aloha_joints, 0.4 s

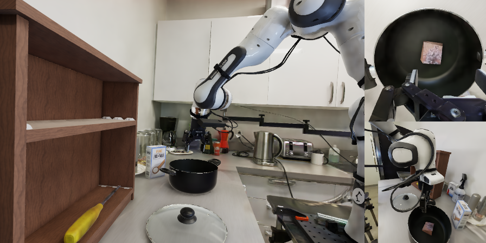R joints -12 18 -18 -122 7 146 12, 522 -306 177, 8 -8 -99, 73 69 1, 87. Camera 424 530 354, 19 -98 -4, -98 -20 5
[-0.213, 0.313, -0.322, -2.125, 0.114, 2.548, 0.216, 1.00]

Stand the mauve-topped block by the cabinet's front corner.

[-0.233, 0.381, -0.325, -2.053, 0.126, 2.562, 0.222, 1.00]
